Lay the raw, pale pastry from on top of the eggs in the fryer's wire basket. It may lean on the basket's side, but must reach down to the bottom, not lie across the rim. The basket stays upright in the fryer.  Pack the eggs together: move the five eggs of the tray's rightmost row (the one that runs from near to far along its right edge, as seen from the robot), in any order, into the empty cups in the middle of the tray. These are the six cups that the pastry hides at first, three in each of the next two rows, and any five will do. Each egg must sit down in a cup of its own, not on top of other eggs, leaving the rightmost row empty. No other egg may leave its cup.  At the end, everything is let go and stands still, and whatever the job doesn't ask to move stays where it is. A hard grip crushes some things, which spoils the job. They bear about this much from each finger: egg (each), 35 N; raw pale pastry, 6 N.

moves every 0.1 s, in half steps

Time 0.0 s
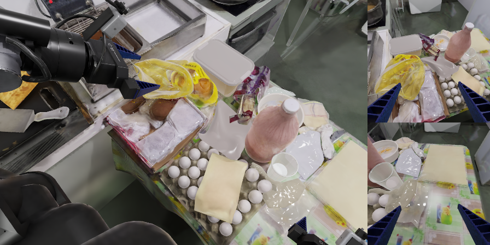C561 R592665261550559563578501437104e522660183 L481604343573557538549496413104e373577293

L518510503495500496460
L536522506489498493460
L562546507478496487461
L586564507472496484480
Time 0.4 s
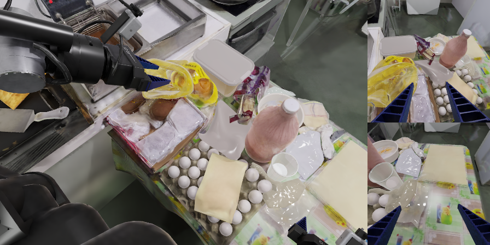C561 R592665261550559563578501437104e522660183 L491610344577555533550482415055e377574299

L590586491466500486492
L585594479462500488500
L572602461463502492500
L563606449464506494500
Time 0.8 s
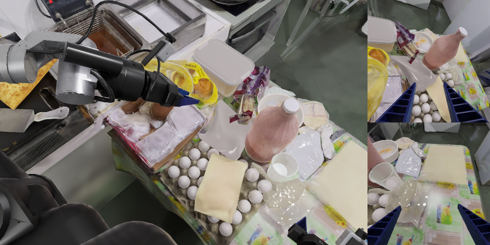C561 R592665261550559563578501437104e522660183 L509628338582554518546456423051e389571313

L544608434461508498500
L530608426462508502500
L514602417461510505500
L501600408460512507500
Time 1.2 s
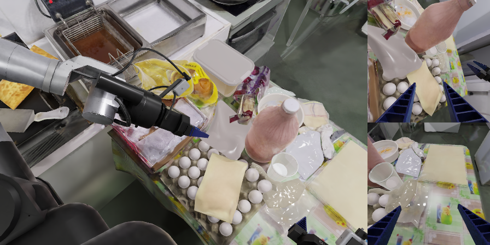C561 R592665261550559563578501437104e522660183 L515649321582556496541436435051e401573323

L487594412461510509500
L479590410467508511500
L484552449477508509500
L499552475487508505500
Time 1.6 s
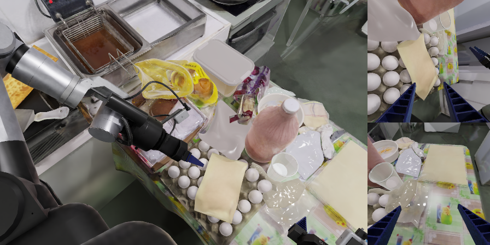C561 R592665261550559563578501437104e522660183 L513664306579559481542426448051e411577328

L515568482491508501500e568528527
L512570488497504502500
L511552496
L510524501
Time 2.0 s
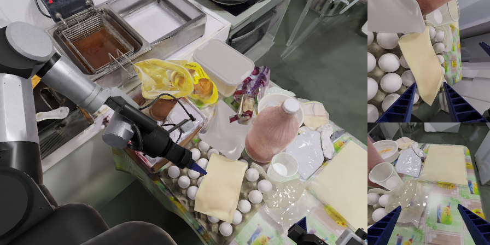C561 R592665261550559563578501437104e522660183 L516676304578559477541425448051e420583332

L503508501
hold
hold
hold
L508516498500498500500
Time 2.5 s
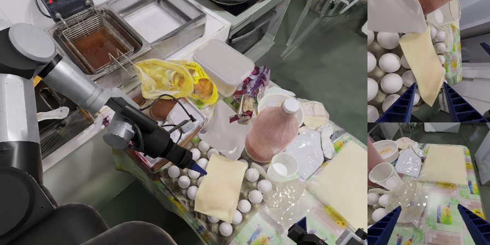C561 R592665261550559563578501437104e522660183 L516677304578559477541425448051e421584333

L513532495500496500500
L517538490498494501500
L520536490
L522528489
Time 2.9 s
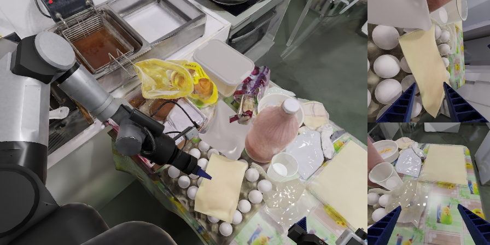C561 R592665261550559563578501437104e522660183 L520684302578558479543425450051e428589334

L524522493
L525516495
L523516496
L519514496
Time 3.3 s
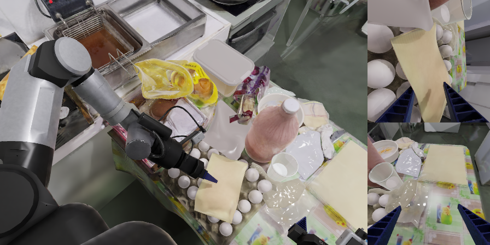C561 R592665261550559563578501437104e522660183 L525687300578559479543425450051e434592334

L515510498
L510498497495496496481
L505486497490494492482
L505482492487494489482
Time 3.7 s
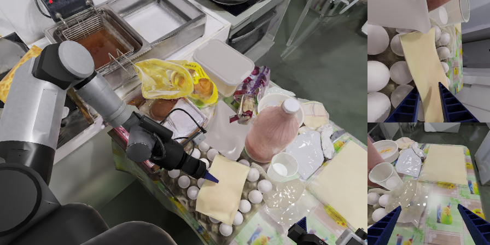C561 R592665261550559563578501437104e522660183 L527686299581555479541421455032e434594334

L507480489487494489490
L508486486489494490495
L509492483493496492500
L508496481494500494500
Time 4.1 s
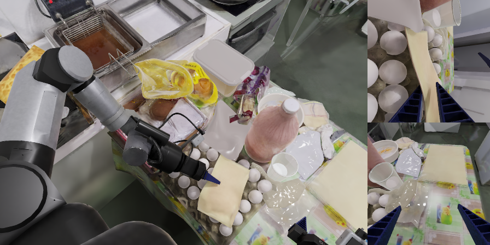C561 R592665261550559563578501437104e522660183 L529684297585548478538416462025e433598334

L506496487495500496500
L505498492498498497500
L507498491
L506498487496500498500
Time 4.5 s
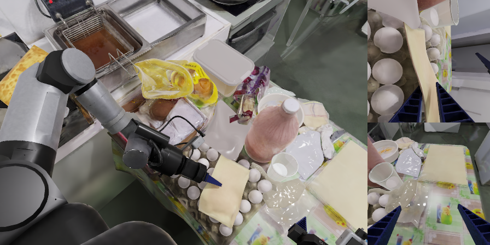C561 R592665261550559563578501437104e522660183 L530684295586546478537414464025e433599334

L506498487495500496500
L506498490
L504498495
L503498498
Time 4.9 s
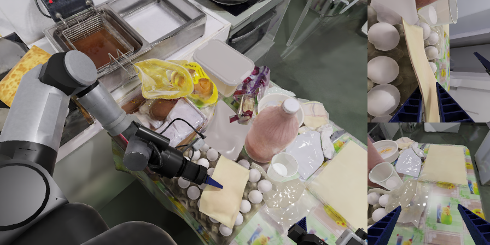C561 R592665261550559563578501437104e522660183 L530684294587545478535413465025e434600334

hold
hold
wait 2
L500498500497500499489
L500496500497500499489
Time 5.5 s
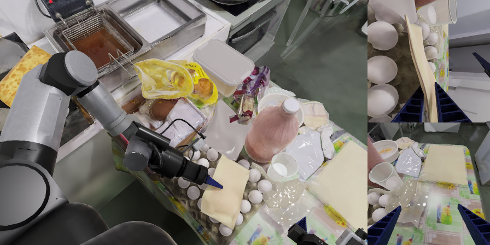C561 R592665261550559563578501437104e522660183 L531684294587544477535413466018e434601334

L500498500502500499494
hold
hold
hold
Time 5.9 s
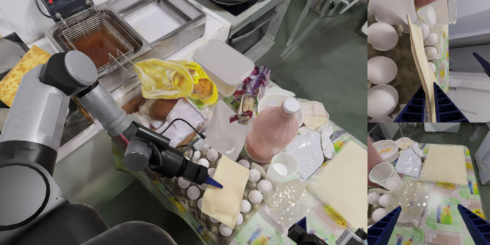C561 R592665261550559563578501437104e522660183 L531684294587544477535413466016e434600334

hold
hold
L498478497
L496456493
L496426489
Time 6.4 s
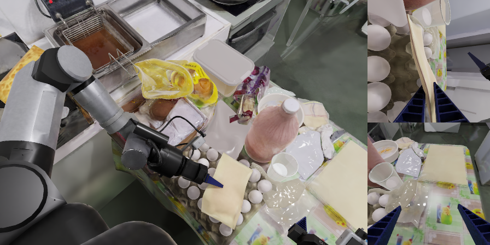C561 R592665261550559563578501437104e522660183 L530677293587544478535413465016e432596334

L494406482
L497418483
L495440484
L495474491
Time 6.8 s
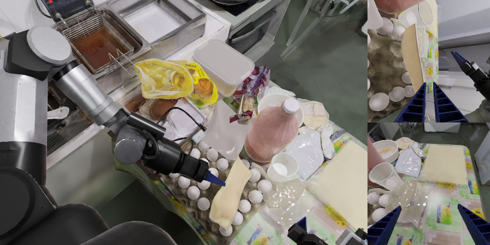C561 R592665261550559563578501437104e522660183 L529662290587543478534413465014e427586334

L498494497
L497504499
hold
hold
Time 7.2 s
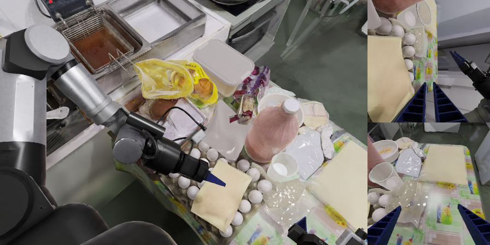C561 R592665261550559563578501437104e522660183 L529662290587543477534413465014e427585334

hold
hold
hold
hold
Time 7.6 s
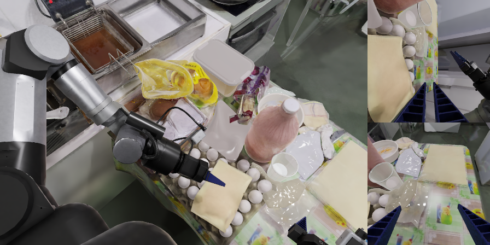C561 R592665261550559563578501437104e522660183 L529662290587544477535413466014e427585334

L489512502502506503536
L477522504506512506536
L464532514514518508522
L457540514517524509505
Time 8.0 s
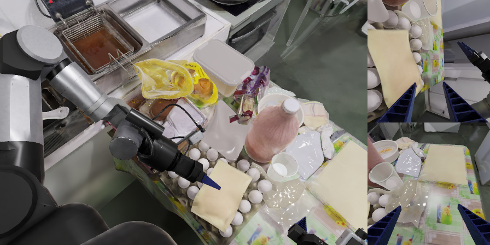C561 R592665261550559563578501437104e522660183 L523667290582549470534417457049e424585333

L454544516515524510500
L450548518518524510500
L454544516518524510500
L466534513512518509500
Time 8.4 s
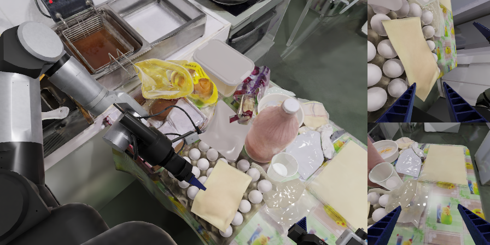C561 R592665261550559563578501437104e522660183 L514676292573558463532424444050e425582333

L485516509507508503500
L498504504
hold
hold
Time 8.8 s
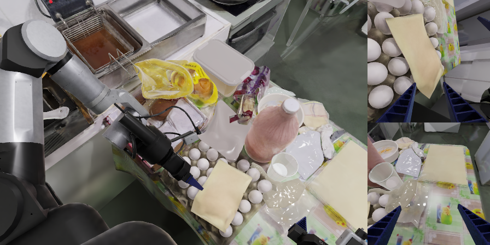C561 R592665261550559563578501437104e522660183 L513677293572559463531425441050e426582333

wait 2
L504516500
L509534499500496500500
L514542492
L517540490498496501500
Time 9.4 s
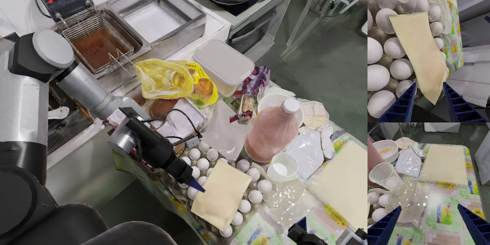C561 R592665261550559563578501437104e522660183 L515683292572559464532425442050e427588334

L522530487
L524522486
L525514487
L523514488
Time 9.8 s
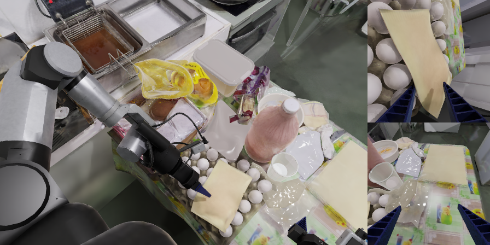C561 R592665261550559563578501437104e522660183 L520688290573559465533425442050e428596334

L520514490
L514512492
L510498497493496497482
L506486499488494496482
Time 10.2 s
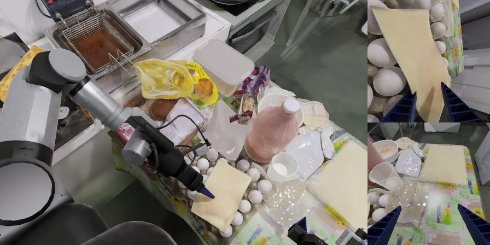C561 R592665261550559563578501437104e522660183 L523688288574557464533423446038e429600334

L507482500487494494490
L510482501486494492500
L514488501486496492491
L515494502490498494492
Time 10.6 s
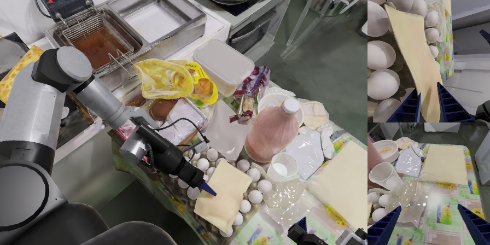C561 R592665261550559563578501437104e522660183 L525685289578549462532416456027e432598334

L515496502492498495500
L510496501
L507498500498500497500
L509498499496500498500
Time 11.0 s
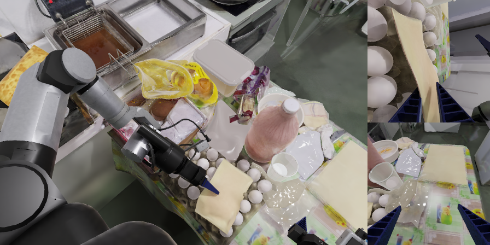C561 R592665261550559563578501437104e522660183 L527685289580546461531414460025e434599334

L511500498496498498500
L512498500496498498500
L510498501
L506498499
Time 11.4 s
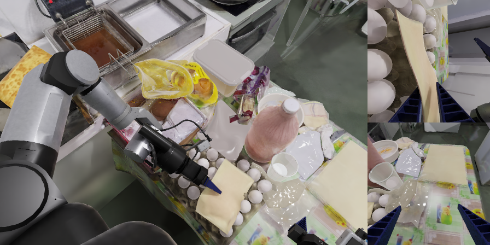C561 R592665261550559563578501437104e522660183 L529685290581545462531413462025e436600334

hold
hold
hold
hold
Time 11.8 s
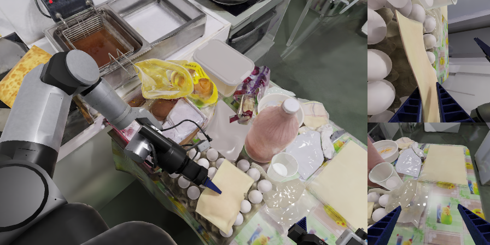C561 R592665261550559563578501437104e522660183 L529685290581545462530413462025e436600334

hold
hold
hold
hold
L500500500499500498489
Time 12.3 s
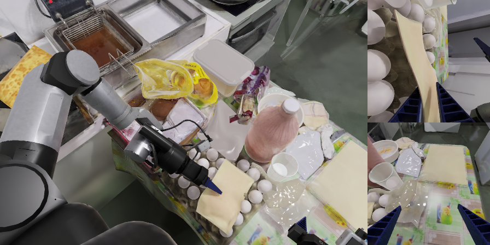C561 R592665261550559563578501437104e522660183 L529684289581544461530412462023e436600334

L500498500499500498489
L498502501500500500494
hold
hold
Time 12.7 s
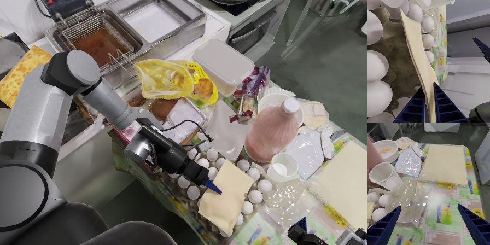C561 R592665261550559563578501437104e522660183 L530684289581544461529412462016e436600334

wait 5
L500498500500500500505
L500498500500500500505
L500498500500500500496
L500500500500500500494
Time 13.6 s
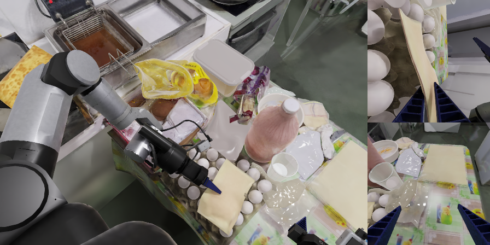C561 R592665261550559563578501437104e522660183 L529684289581544461530412462017e436600334

hold
hold
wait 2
L497486495
L495474491
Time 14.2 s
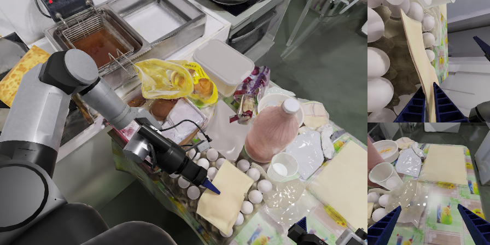C561 R592665261550559563578501437104e522660183 L528683289581545461530413462015e435599334

L498462489
L497460488
L497462488
L497466488
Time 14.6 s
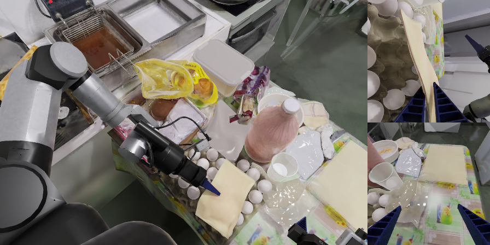C561 R592665261550559563578501437104e522660183 L527676287581544461530412462015e431595334

L500480493
L501492497
hold
hold
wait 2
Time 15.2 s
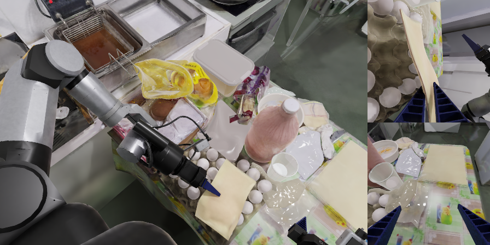C561 R592665261550559563578501437104e522660183 L527675286581544461530412462015e429594334

hold
L499478505499498498500
L496458512499494498500
L492430519498492497500
